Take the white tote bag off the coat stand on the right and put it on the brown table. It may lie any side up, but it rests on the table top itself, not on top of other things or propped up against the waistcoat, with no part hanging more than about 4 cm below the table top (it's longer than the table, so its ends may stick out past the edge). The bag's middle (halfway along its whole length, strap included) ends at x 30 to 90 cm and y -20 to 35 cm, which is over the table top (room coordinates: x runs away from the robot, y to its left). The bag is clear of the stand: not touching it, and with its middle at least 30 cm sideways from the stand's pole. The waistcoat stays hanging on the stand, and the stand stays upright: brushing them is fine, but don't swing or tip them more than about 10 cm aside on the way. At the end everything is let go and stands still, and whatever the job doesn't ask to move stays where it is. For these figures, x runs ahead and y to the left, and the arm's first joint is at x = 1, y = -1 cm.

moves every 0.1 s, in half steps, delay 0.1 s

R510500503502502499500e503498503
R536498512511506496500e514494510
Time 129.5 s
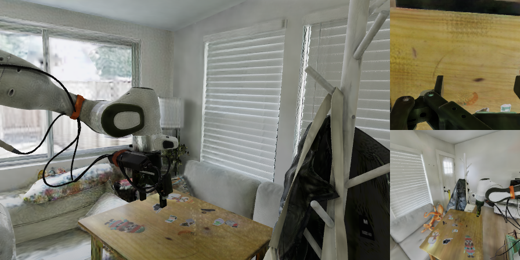C507 R471586443510599502423506563088e367503373

R580496522523514492500e531490521
R631492527533524486500e553484534
R680488515541536479500e573480548
R722482496544544473500e591480556
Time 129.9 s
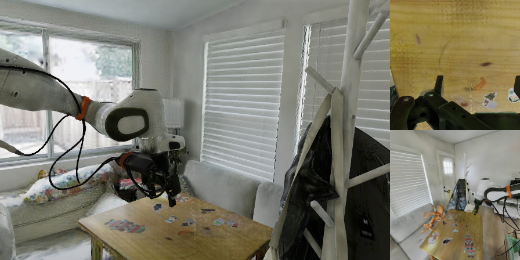C507 R481585446516598513428503569088e370502375

R749478465543550467500e605484560
R760476431539554462500e612488561
R756476396532556461500e612494557
R734476372524556459500e608500552
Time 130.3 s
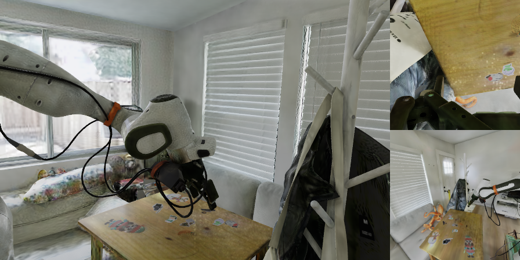C507 R515582440538589527448496586088e382500381

R703476367516552462500e599504543
R661478380510542469500e583506534
R611480413506530476500e560506525
R568484452503516486500e538504516
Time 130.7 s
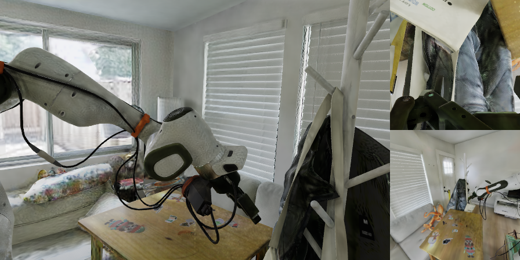C507 R541580422558578523469495595088e394500386

R537486480501508491500
R521486494502502495500
R516488496
R514488497
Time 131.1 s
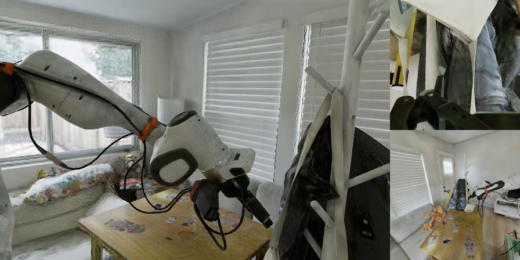C507 R547579416563575520476495597088e398500388

R512490498
R512492498
R508496499
R504500501
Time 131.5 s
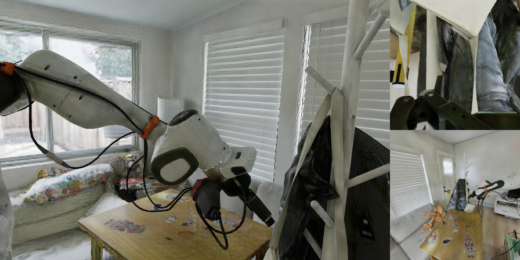C507 R549578416564575520476494597088e398500388

hold
hold
hold
hold
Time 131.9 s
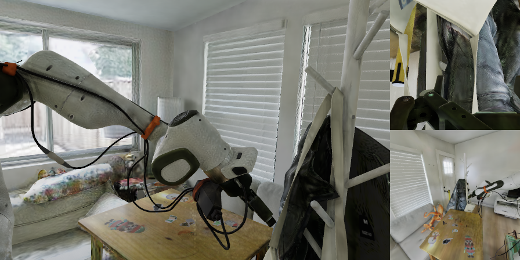C507 R549578416564574520476495597088e399500388

hold
R517520511500498500460
R535542521500498500460
R548556525499496498461
R558566526497498499470
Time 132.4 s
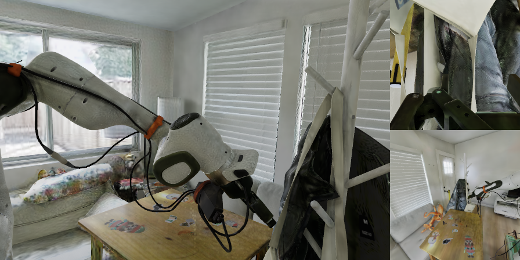C507 R550580417564574521475494597075e400501389

R562568524497498499480
R558556519497498499489
R551544518
R539528513
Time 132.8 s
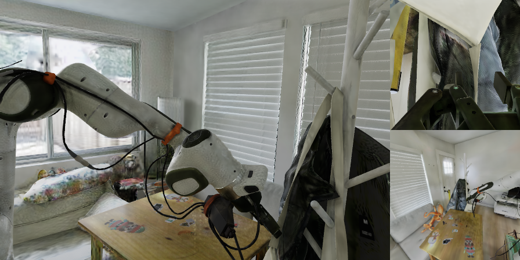C507 R557589420564574522474494596045e410504396

R529518509
R518508504500500500460
R511502502502500499460
R507498502502500499460
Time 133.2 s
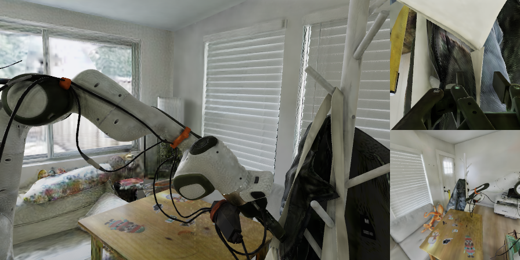C507 R561594422564574521473495596038e415506400

R503498503502500499467
R503498501500500500476
R501498502500500500485
R501500502501500502493
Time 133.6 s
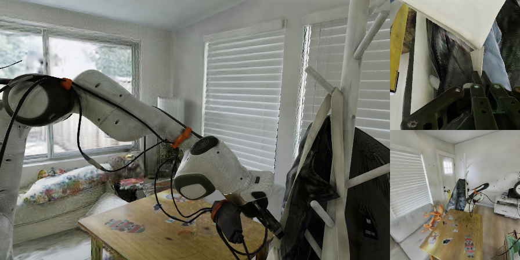C507 R562594422564574522473495596006e416506400

R501500502500500500495
hold
hold
hold
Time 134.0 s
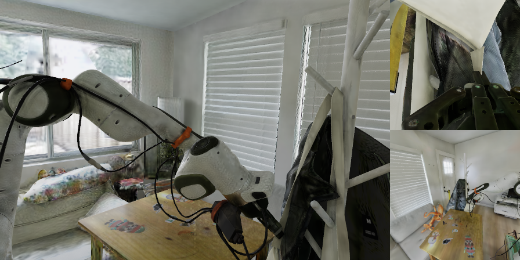C507 R562594422564574522473495596004e416506400

hold
hold
hold
R500488489497500499496
R500478477495500498496
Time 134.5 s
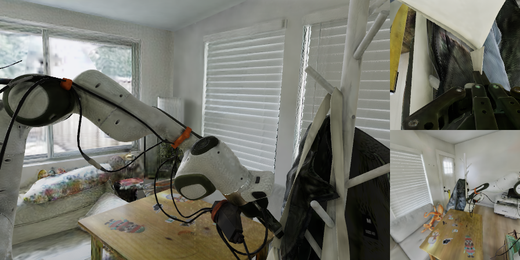C507 R562594422564574522473495596004e416506399

R497458456489498493496
R492440443486496490496
R480418435483494487496
R468404431482492485496
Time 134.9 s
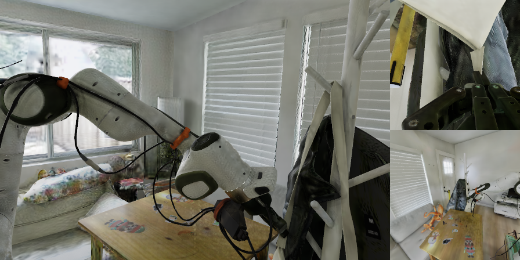C507 R564591418565573518473500596004e415506399

R449396431481492483496
R436394434481490483496
R417396443479488482496
R403400450477486483496
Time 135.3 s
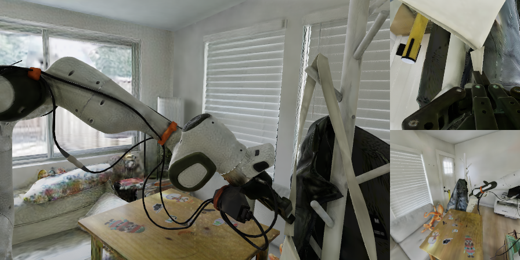C507 R562573407572568511469517593004e406502392

R415434465485490488496
R434466482494494496496
R453494494
R470508498
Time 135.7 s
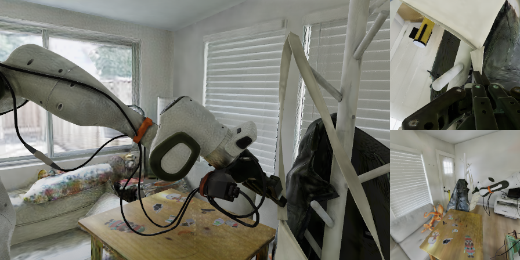C507 R554562402576564509466528590004e395500385

R478512497
R482510496
R483504495
R486500497
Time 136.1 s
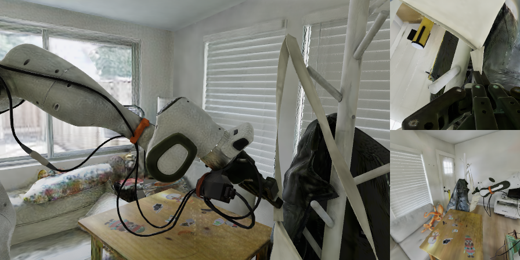C507 R552563402575565509466527590004e393500384

R490496497
R495498498
hold
hold
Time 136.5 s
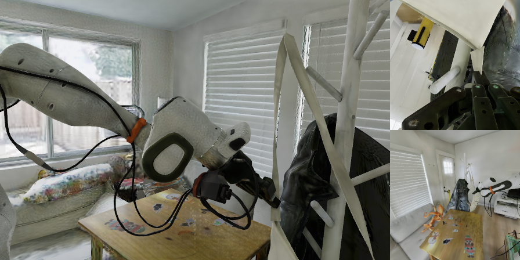C507 R551563402576565510466526590004e392500383

hold
hold
hold
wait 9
R504498501
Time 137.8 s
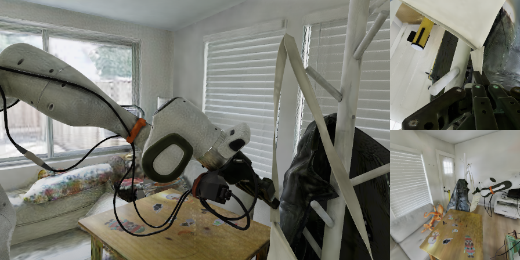C507 R550563402575565510466526590004e392500383

R504496501
R504496501
hold
hold
hold
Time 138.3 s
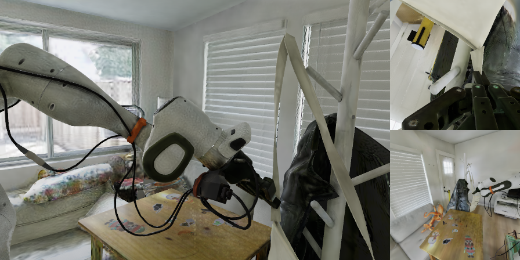C507 R551563402575565510466526590004e392500384

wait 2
R474484499490494495496
R449466500478490493496
R422456509468486493496
R399454522463486497496
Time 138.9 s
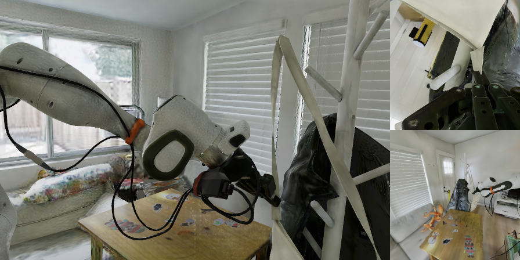C507 R550561402576564507463534587004e390500384

R404466522470490498496
R406474534465490504496
R413482542460490508496
R419486553454492513496
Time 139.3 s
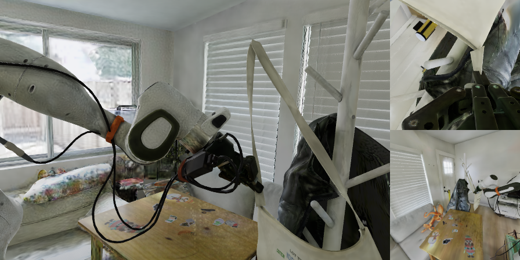C507 R541555405576565502458547577004e380499384

R425486562452492513496
R428486565450494514496
R432486565448494515496
R453488541463498509496
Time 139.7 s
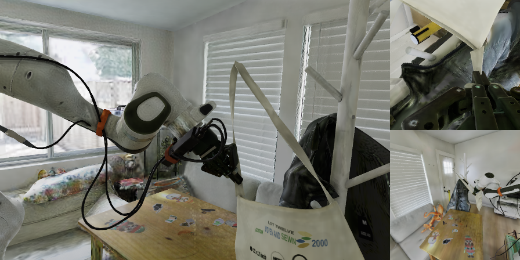C507 R529554417570571488447561559004e373500386

R456494542467498508496
R452500543465498510496
R454504542467496510496
R451508558467494510496
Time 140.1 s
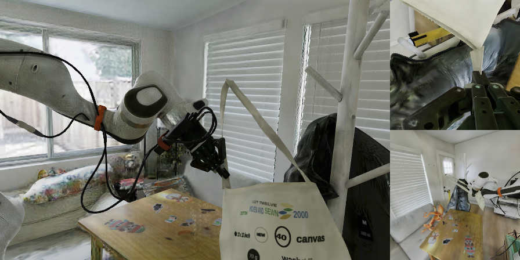C507 R523554423566572478442567547004e371500388

R453512564468494512496
R451518569467494514496
R455522576467492514496
R461526580469492515496
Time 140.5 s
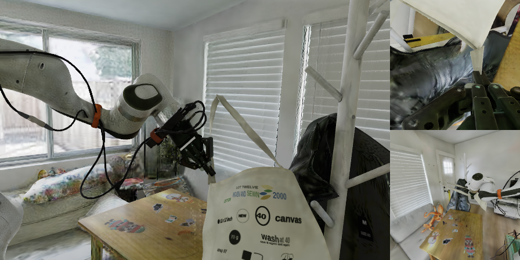C507 R513556434560573468435569533004e372500391

R466530581471492515496
R478524563478494510496
R481526564480494509496
R480528569481494511496
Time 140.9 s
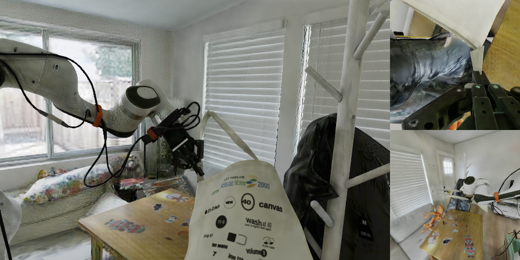C507 R506560445556573461429567522004e377500394

R475532577479494512496
R482526568482496509496
R483530570482496509496
R484534572484496508496
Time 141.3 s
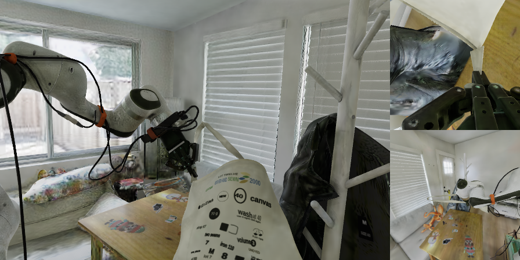C507 R502565455552573456423563513004e384500398

R480538580484496510496
R485532569488498507496
R484534572488498507496
R484538574486498507496
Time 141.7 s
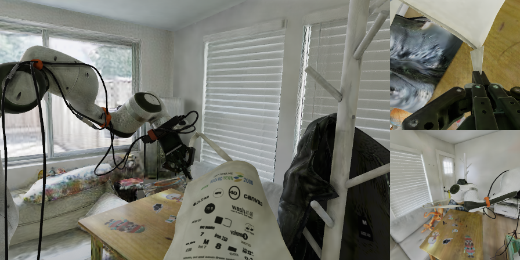C507 R498570464549573452419558506004e393501403

R478544580484498508496
R483538570487500505496
R484542572489500504496
R484544574489498506496
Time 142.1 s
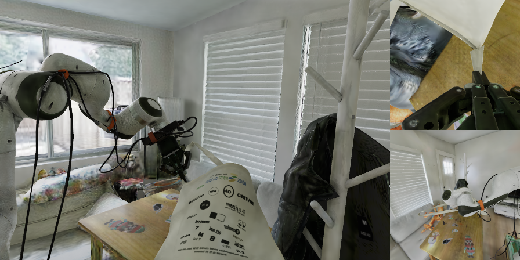C507 R494577474546572447416554500004e402504409

R482548579488498507496
R487540569491498503496
R485546569491498503496
R485550569491498505496
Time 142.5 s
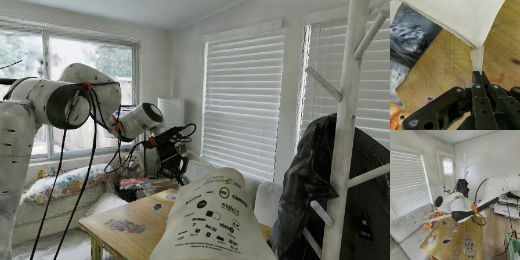C507 R491583483543571444413549495004e410509417

R481554575489498506496
R485546565491498503496
R485552565491498503496
R485556565491498503496
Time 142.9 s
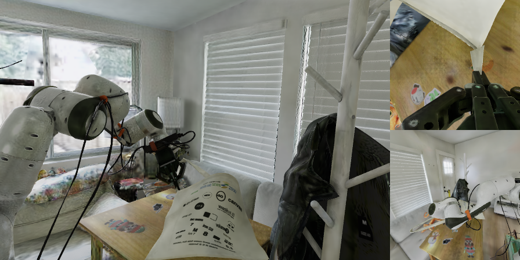C507 R487591492541570441411544490004e417515425

R484562568491498503496
R489552557492498503496
R489556553492498501497
R492554548492498501496
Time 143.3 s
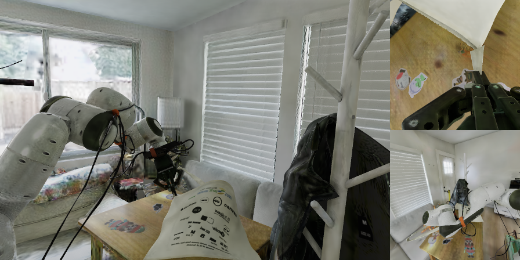C507 R484601500539569439409539486004e421523433

R492550543492498501496
R493544539494498500497
R495536534494498500497
R500522528
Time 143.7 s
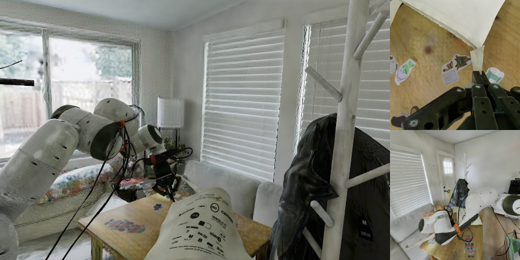C507 R482609505538568437408536484004e423530440

R502516523
R502510518497498497497
R501510515495498498497
R501510515495496498497
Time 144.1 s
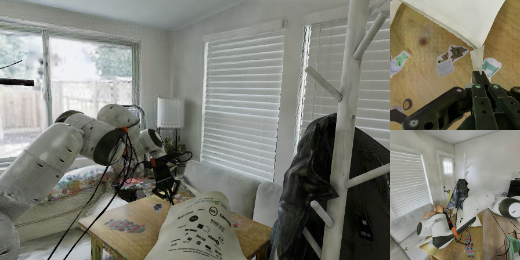C507 R481613508537567436408534483004e423534443

R501510515497496497496
R499514515
R501510515
R501508515
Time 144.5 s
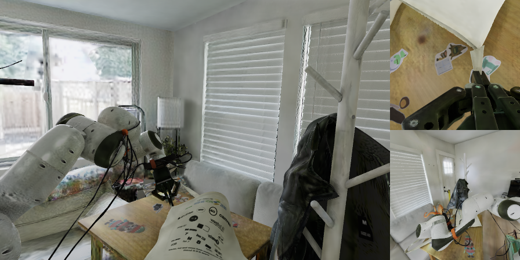C507 R481615508537566435408534482004e423536445

R502504512
R502502512
R502502512
R502502510
R502502510
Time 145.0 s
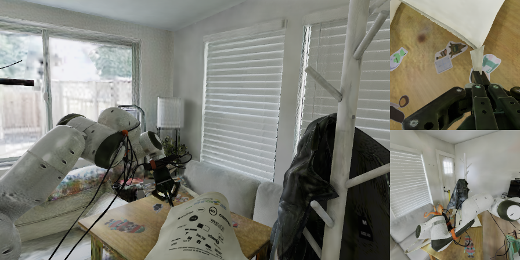C507 R481616509537566435408534482004e423537445

R501502508
R502502506
hold
hold
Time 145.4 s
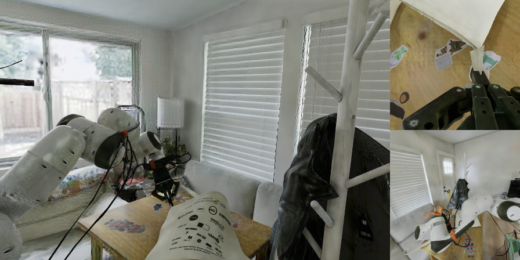C507 R481616510538566435408535481004e423537446

hold
R502500499500500500528
R502500499498500501529
R502500499498500501527
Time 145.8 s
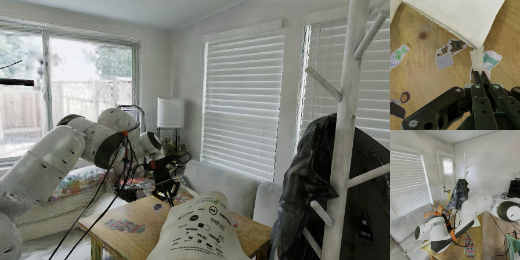C507 R481616510539566435408535481009e423537446

R500500500500500500518
R498500501500500500509
hold
hold
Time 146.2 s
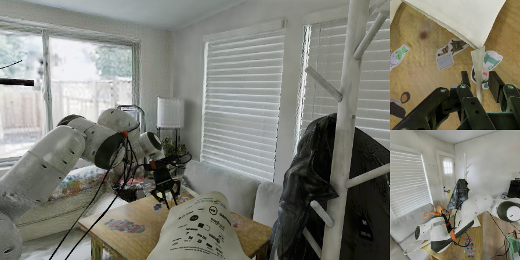C507 R481616510539565435408535481032e423538446

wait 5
R495472504500500500538
R491446512500500500538
R490402512498500501535
R487366511498500501526
